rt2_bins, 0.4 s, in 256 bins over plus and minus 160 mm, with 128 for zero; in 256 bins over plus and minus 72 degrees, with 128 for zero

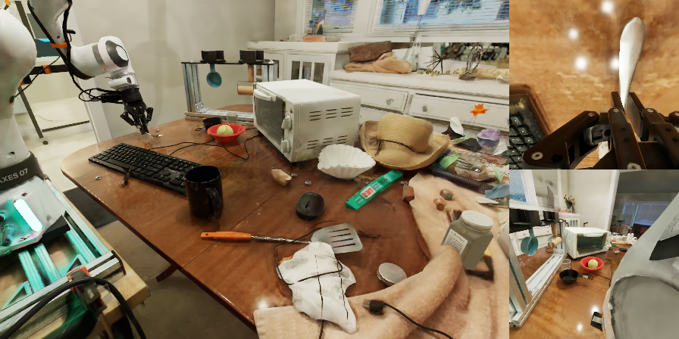R 431 339 34, -1 -33 -94, 100 7 -3, 9. Camera 15 -639 366, 65 59 -47, 67 -75 -2

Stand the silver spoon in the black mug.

0 99 45 159 149 138 147 255
